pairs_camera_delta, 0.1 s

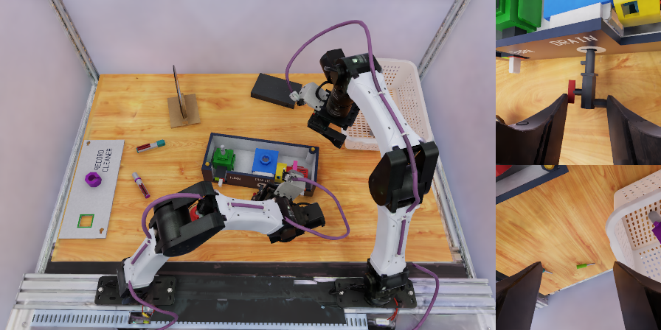R 253 -87 958, 0 39 92, 50 -80 34, 73. L 39 101 1018, -19 -46 87, 87 34 36, 40. Camera 974, 0 -50 -87

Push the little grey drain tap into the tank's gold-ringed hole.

R: grip=+1 | L: position x=+3 y=-2 z=+0 rotation rx=+0.2 ry=+0.4 rz=-0.4 grip=-40
